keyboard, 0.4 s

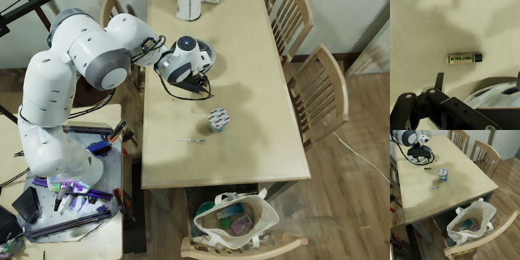R -11 1010 758, 5 98 20, -93 -2 36, 88. Camera 1111, 0 89 45, 100 0 0

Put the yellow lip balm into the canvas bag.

> d2 f16 w4
